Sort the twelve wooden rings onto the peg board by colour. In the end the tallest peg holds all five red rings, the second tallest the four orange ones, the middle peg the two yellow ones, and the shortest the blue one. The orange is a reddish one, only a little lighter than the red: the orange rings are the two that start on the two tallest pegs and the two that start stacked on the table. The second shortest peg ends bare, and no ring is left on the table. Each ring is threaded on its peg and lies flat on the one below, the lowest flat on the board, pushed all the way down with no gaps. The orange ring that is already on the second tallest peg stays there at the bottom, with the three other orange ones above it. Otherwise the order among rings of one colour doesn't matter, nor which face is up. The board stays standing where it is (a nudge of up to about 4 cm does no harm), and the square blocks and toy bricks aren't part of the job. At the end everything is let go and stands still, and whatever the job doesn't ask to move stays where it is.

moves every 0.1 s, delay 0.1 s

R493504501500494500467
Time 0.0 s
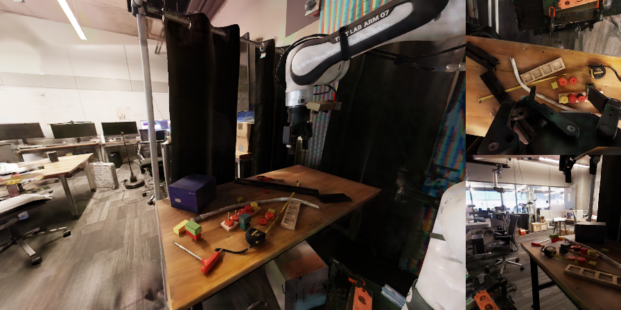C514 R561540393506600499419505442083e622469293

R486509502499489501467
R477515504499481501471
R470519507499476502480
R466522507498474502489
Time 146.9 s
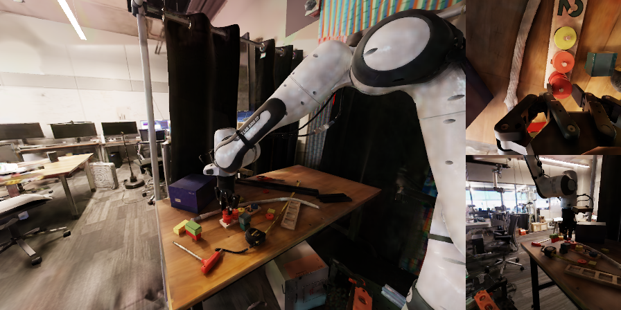C514 R491604397500600499568500426036e576480335

R500505500
hold
hold
hold
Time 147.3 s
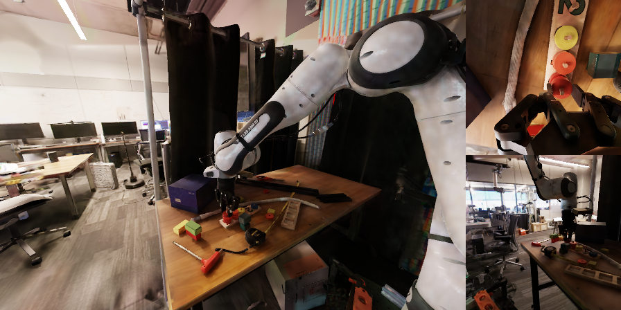C514 R491605397500600499568500426036e576480336

hold
R500499500500500499514
R500499500500500499514
R500498500500501499514
R500498500500501500508
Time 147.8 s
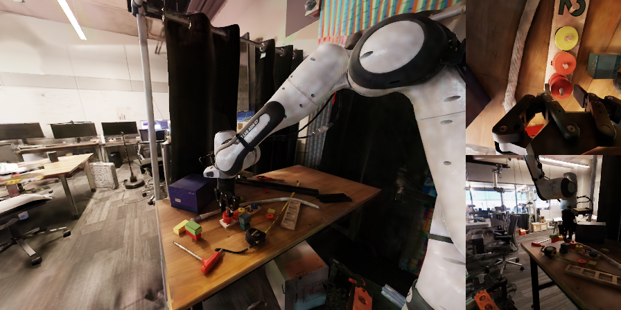C514 R491605397500600500568500427050e576480336

R500491500
R500484500
R511477502500504499500
R523472503500507499500
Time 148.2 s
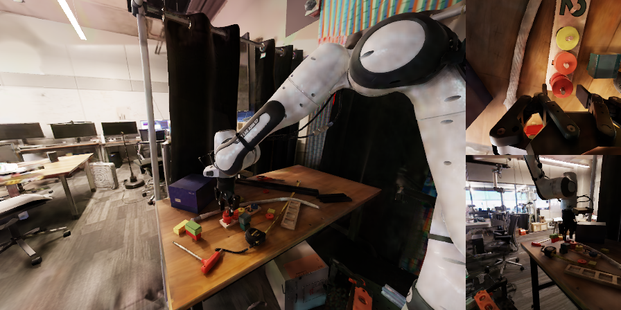C514 R490603398499600501568501427050e577479335

R544479505499512499500
R561487505499515499500
R573496504498517499500
R577501502498518500500
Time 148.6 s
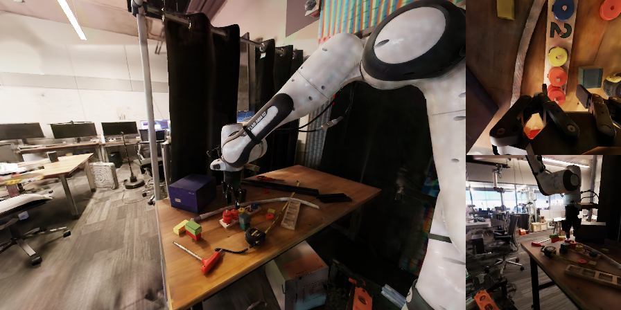C514 R503599403502600501560500420050e582476333

R573502501498518502500
R569502500499518503500
R561503499499517503500
R554503499500515503500
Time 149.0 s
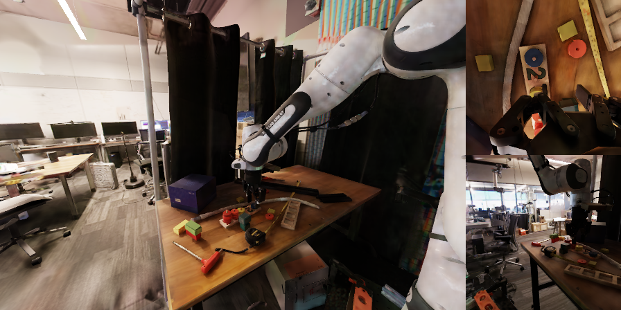C514 R525601406503600500547499412050e589473329

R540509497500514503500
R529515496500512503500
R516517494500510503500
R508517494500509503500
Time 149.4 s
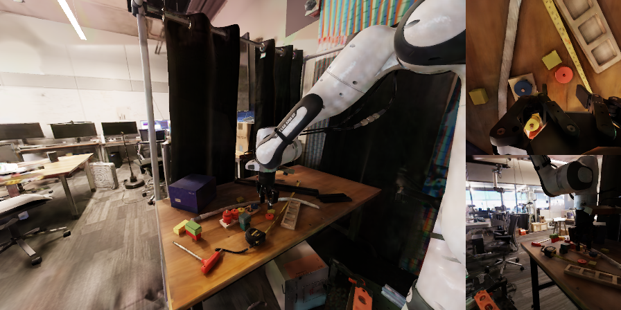C514 R536605407503600500539499408050e593472328

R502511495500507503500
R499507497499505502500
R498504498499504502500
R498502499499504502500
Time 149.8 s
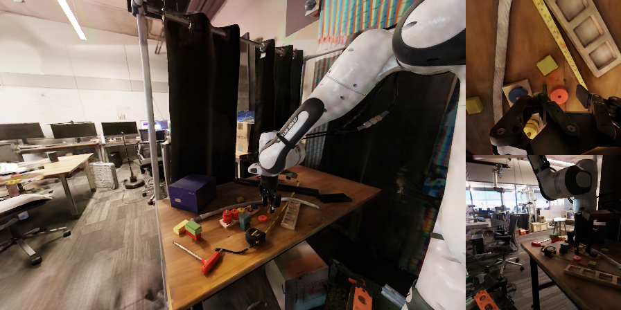C514 R537607406502600500537499407050e593472328

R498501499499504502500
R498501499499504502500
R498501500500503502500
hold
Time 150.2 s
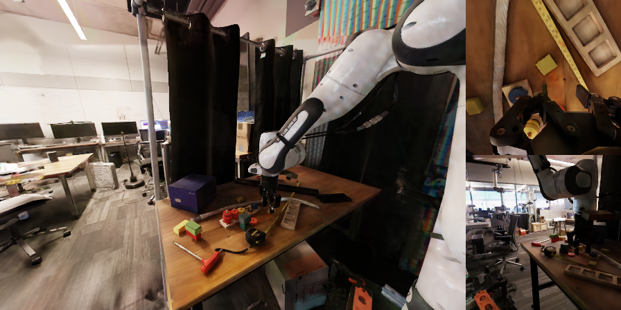C514 R537607406501600500534499406050e593472328

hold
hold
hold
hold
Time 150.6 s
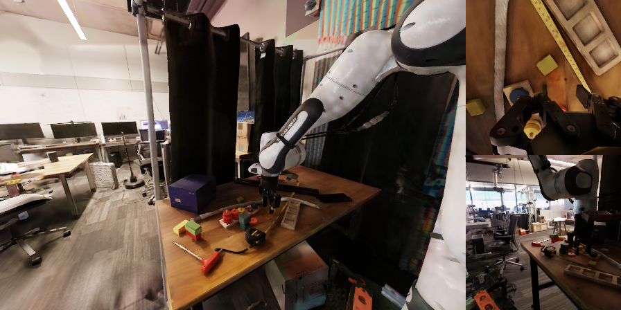C514 R537608406500600500533500406050e593472329

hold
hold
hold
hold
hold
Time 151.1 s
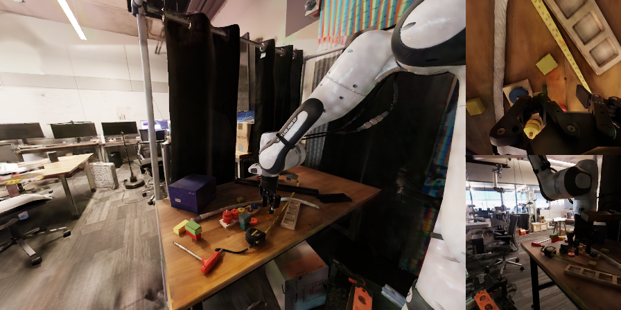C514 R536608406500600500533500406050e593472329

R494500496500497500500
R486501493500494500500
R474502487500488500500
R465503484500483500500
R462504484500481500500
R462504486500481499500
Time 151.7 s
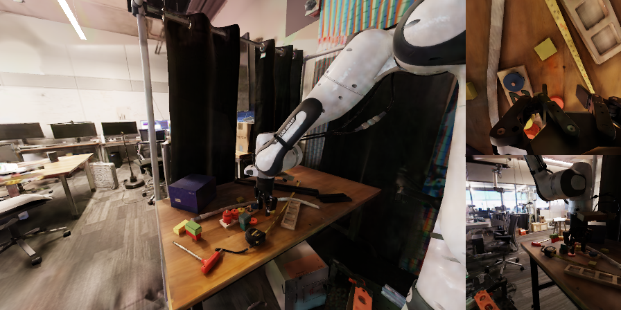C514 R528608400500600500543500410050e591472328

R469504492500484499500
R475503496500486499500
R484503501500489499500
R491502504500492499500
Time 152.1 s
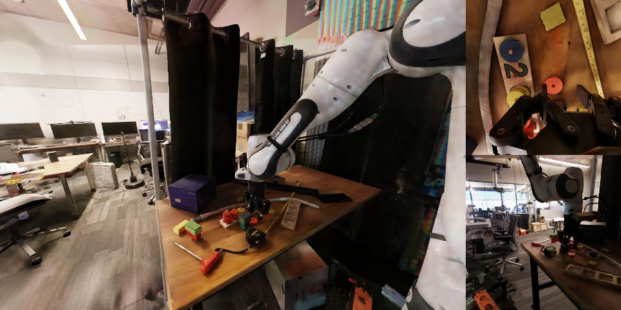C514 R520609396499600500553500415050e589473329

R495501506500494499500
R497501506500495499500
R497500505500496499500
R497500505500496499500
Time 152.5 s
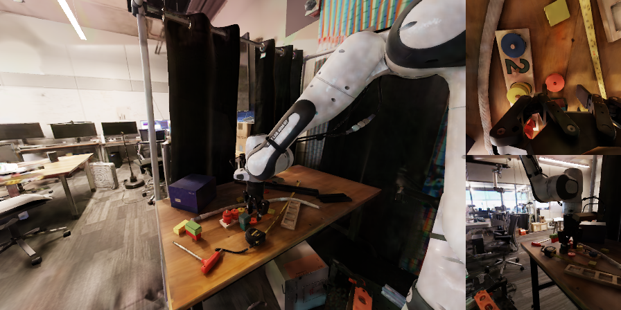C514 R520609396499600500555500416050e588473329

R498500505500497499500
R499501503
hold
R502500500
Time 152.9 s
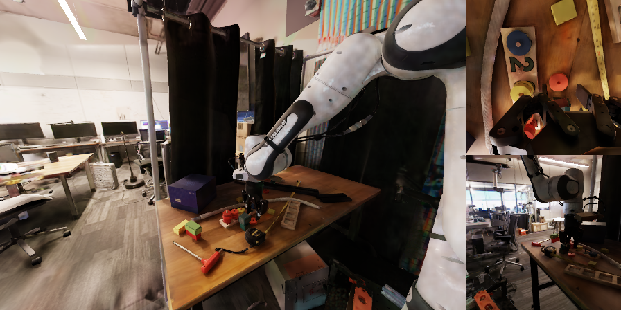C514 R519609397499600500557501418050e587474330

R503499500
R503499499
R502498499
R502499499
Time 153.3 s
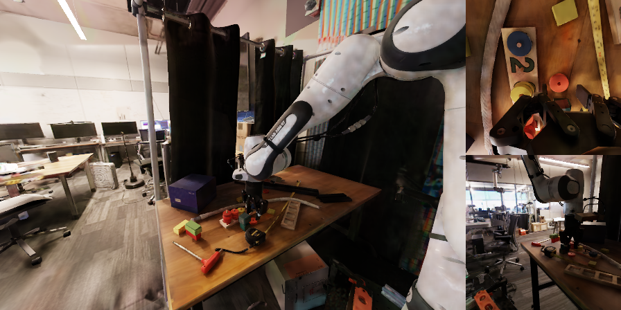C514 R519610398500600500557500418050e587474330

R501499499
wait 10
R500503499
R500508499
R500512499
R500516499
R500518499
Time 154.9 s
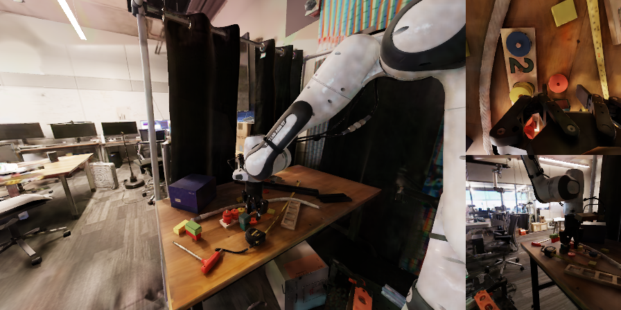C514 R519610397500600499558499418050e587474331

R499520500
R498517501
R497514502
R496512503
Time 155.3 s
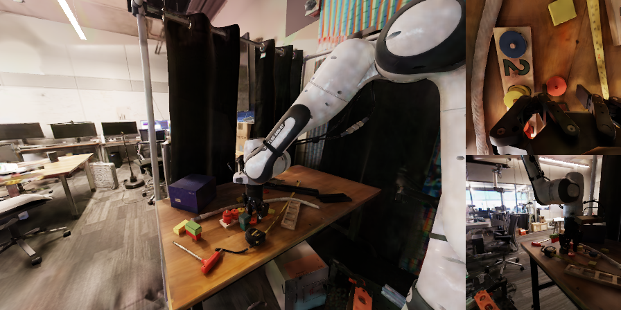C514 R520613396501600498558497418050e586475332

R496510503
R497509502
R498507502
R498506502
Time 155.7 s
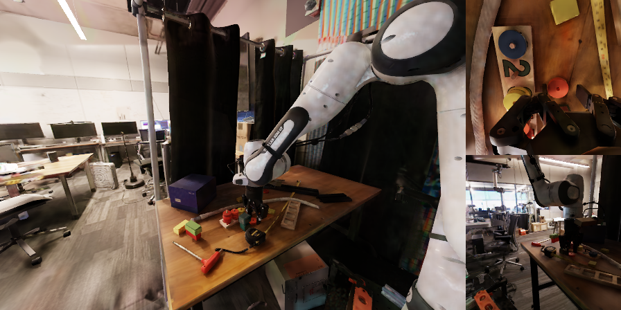C514 R520615397501600498558498418050e585475333

R498505502
R498505502
R499504501
R499503500
